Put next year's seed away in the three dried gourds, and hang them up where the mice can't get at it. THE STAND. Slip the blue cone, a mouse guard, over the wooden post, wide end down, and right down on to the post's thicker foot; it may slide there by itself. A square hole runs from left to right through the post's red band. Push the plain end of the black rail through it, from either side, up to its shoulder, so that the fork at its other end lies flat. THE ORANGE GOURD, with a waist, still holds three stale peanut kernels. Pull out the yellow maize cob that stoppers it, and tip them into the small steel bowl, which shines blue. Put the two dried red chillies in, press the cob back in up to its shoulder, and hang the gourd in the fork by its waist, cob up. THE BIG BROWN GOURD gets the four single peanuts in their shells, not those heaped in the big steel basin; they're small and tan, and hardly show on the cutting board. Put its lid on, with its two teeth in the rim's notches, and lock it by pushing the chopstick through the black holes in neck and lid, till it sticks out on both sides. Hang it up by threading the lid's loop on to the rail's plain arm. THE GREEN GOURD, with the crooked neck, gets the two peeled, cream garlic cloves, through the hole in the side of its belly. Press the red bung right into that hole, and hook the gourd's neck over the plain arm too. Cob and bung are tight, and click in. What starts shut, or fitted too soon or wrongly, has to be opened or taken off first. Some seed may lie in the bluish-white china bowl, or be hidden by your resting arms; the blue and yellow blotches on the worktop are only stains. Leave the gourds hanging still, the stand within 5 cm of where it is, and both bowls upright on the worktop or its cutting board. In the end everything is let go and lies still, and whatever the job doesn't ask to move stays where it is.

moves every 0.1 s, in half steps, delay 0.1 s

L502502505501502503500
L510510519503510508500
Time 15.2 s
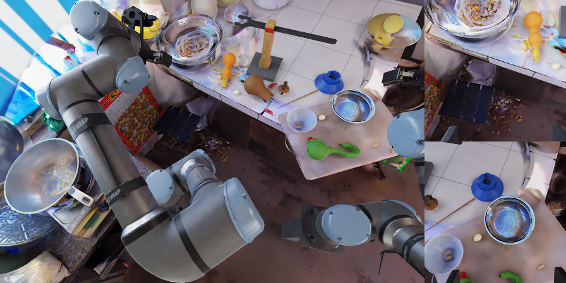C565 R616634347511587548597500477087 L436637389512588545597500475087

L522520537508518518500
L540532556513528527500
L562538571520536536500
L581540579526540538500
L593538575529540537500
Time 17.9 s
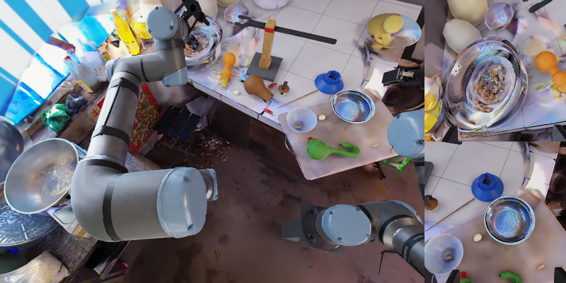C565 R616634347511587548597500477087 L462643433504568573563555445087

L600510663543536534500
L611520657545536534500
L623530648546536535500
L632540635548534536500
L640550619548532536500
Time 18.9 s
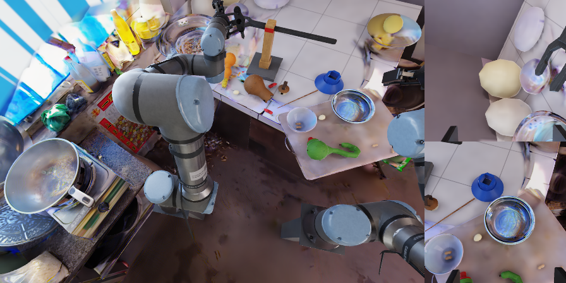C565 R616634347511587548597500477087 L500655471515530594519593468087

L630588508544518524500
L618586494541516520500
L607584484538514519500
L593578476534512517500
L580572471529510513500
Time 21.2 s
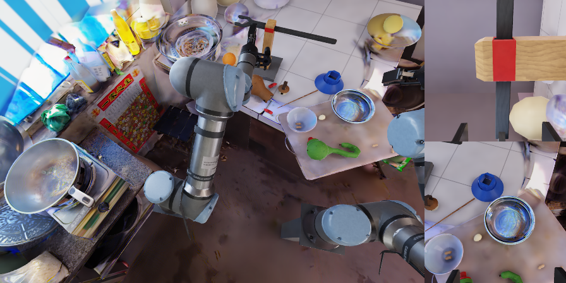C565 R616634347511587548597500477087 L528677469525500597500600500064

L518500537500502500490
L517502533
L516502532
L513502527
L510502525
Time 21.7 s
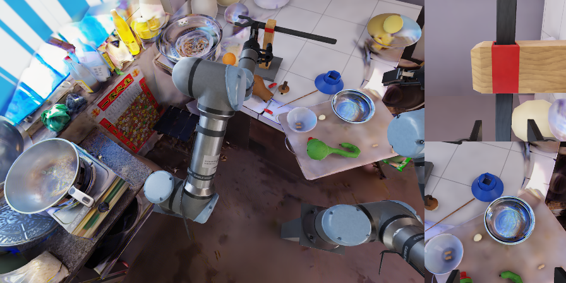C565 R616634347511587548597500477087 L531677474526500597500600500046

L508500523
L507500522
L504500517
L502502516
L502502516
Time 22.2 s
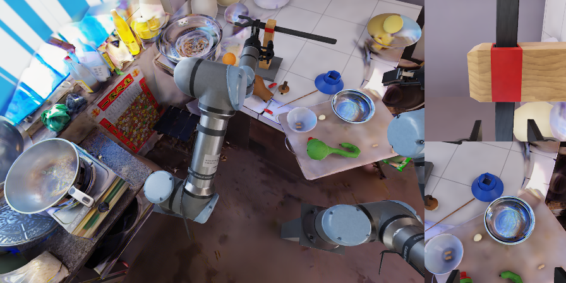C565 R616634347511587548597500477087 L533677477526500597500600500046

L501502513
L502500511
L500500506
L500500504
hold
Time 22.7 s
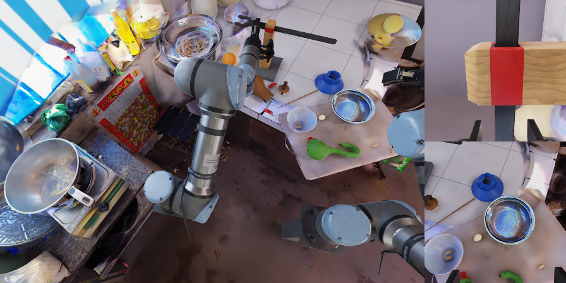C565 R616634347511587548597500477087 L533677479526500597500600500046

hold
hold
L497502501500500500460
L498502499500500500460
L498500499500500500460
hold
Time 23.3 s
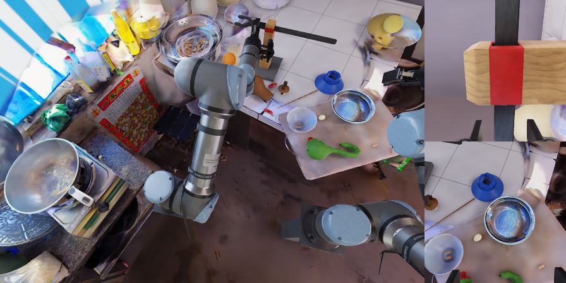C565 R616634347511587548597500477087 L533677479526500597500600500030

L501500498500500500471
L501500498500500500483
L498500499500500500483
L495500502500500500483
L492500503
L492500503
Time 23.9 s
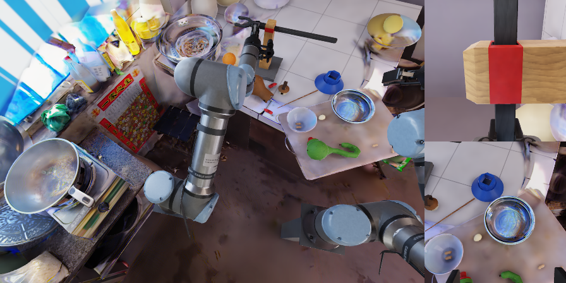C565 R616634347511587548597500477087 L533677479526500597500600500017

L490500505
L490498505
L492498505
L492498505
L492498505
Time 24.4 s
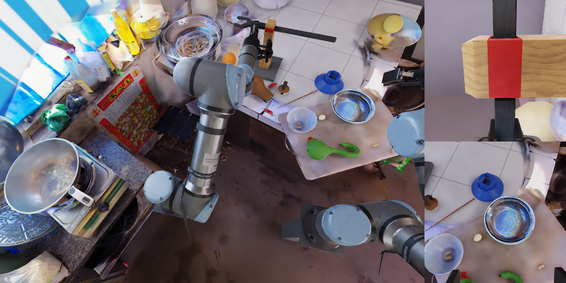C565 R616634347511587548597500477087 L531677480526500597500600500017

L492498505
L492498505
L490498505
L490498505
L490498505
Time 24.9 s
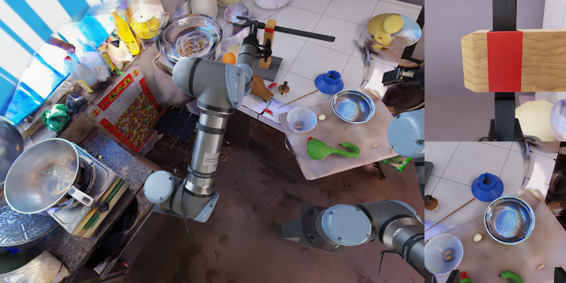C565 R616634347511587548597500477087 L530677480526500597500600500017

L492498503
L495498502
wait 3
L489498506
L481496510
L471496514
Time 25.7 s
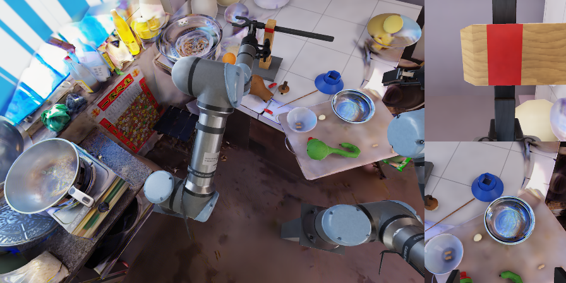C565 R616634347511587548597500477087 L529677481526500597500600500017

L463496518
L458496520
L455496521
L455496521
L455494521
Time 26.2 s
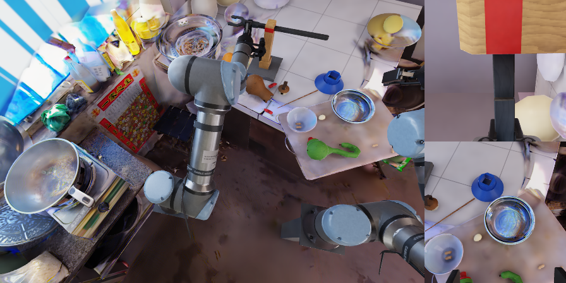C565 R616634347511587548597500477087 L523678483526500597500600500017

L455494521
L455494521
L455494521
L455494521
L455494521
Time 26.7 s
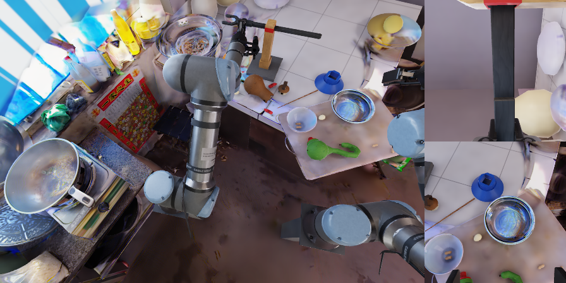C565 R616634347511587548597500477087 L517678486526501597500600500017

L455494521
L455494521
L455494521
L453494521
L456494519
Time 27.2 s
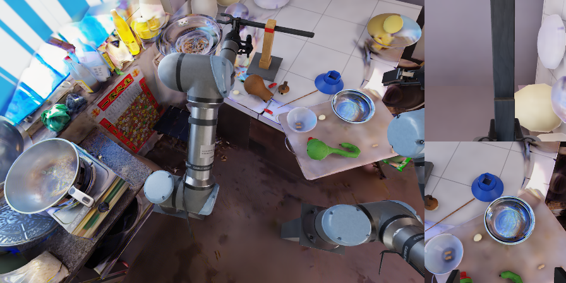C565 R616634347511587548597500477087 L510678490526501597500600499017

L456494519
L456494519
L455494521
L455494521
L455494521
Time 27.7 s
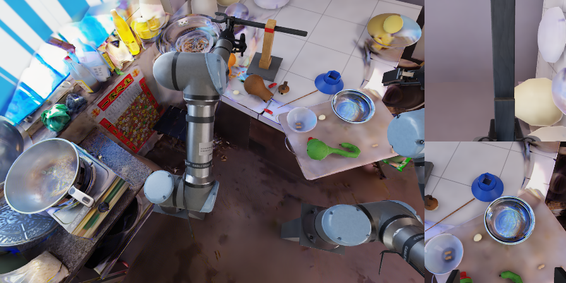C565 R616634347511587548597500477087 L504678493526501597500600499017

L455494521
L455494521
L455496521
L455496521
L455498523
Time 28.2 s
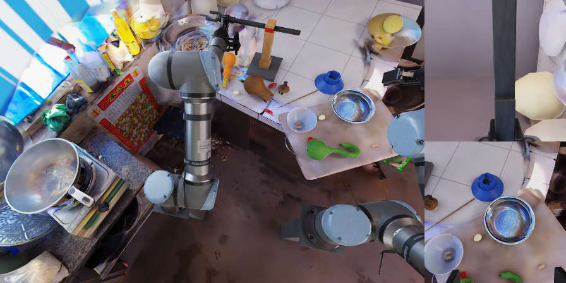C565 R616634347511587548597500477087 L497677495526500597500600500017

L455498523
L455500523
L455500523
L455500523
L455500523
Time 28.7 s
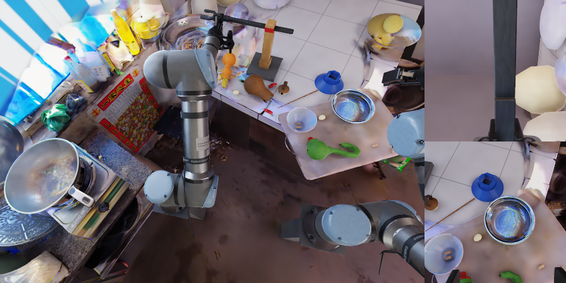C565 R616634347511587548597500477087 L490677499526500597500600500017

L455500521
L455500521
L455500521
L455500521
L455500521
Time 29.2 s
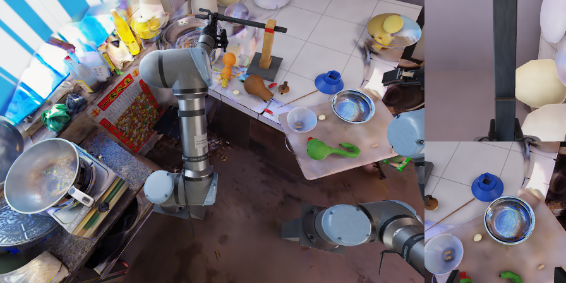C565 R616634347511587548597500477087 L484677502526500597500600500017

L455500523
L455500523
L455500523
L455500521
L455500521
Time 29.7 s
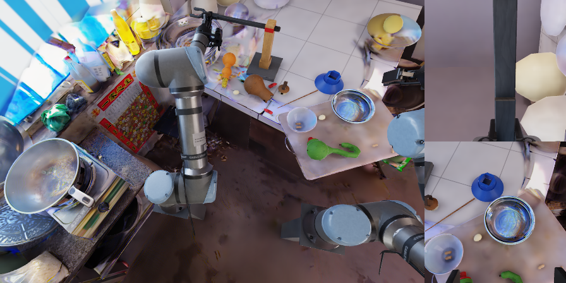C565 R616634347511587548597500477087 L476677505526500597500600500017

L455500521
L457500522
L460500521
L462498520
L465498519
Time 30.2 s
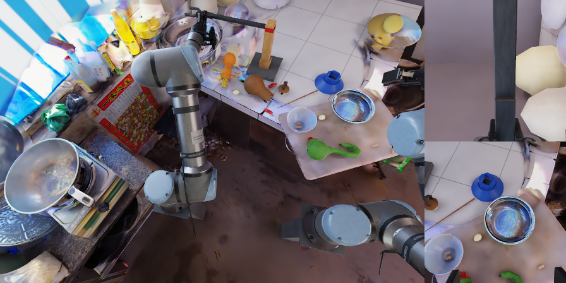C565 R616634347511587548597500477087 L470677508526500597500600500017

L468498516
L471500514
L473500513
L476500512
L479500511
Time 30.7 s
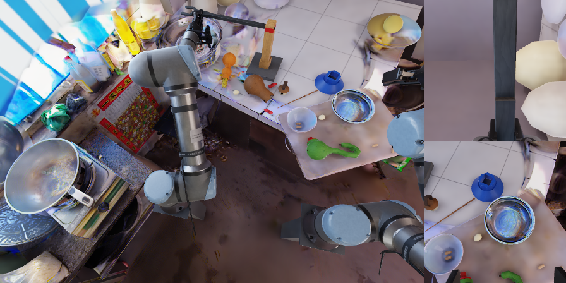C565 R616634347511587548597500477087 L466677510526500597500600500017

L481500510
L483500511
L486500509499496497490
L486500509499494497490
L486500508499492497490
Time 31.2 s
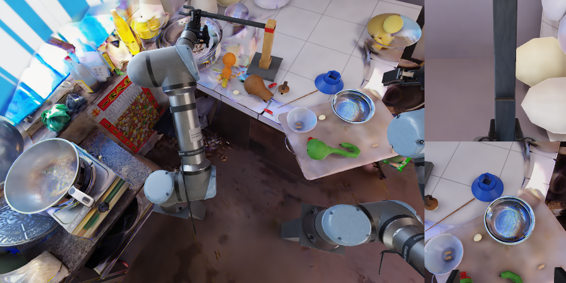C565 R616634347511587548597500477087 L463677511526500597500600500017

L486500508500490500490
L489500506500490500490
L492500505500490500490
L493500506500490500490
L494500504500492500490
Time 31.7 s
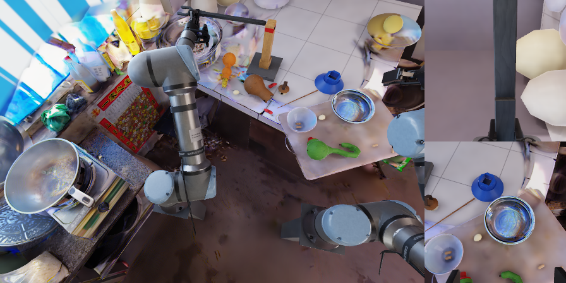C565 R616634347511587548597500477087 L461677512521500598501600500017

L494500504500492500490
L494500504500492500490
L493500506500492500490
L493500506500492500490
L493500506500492500490
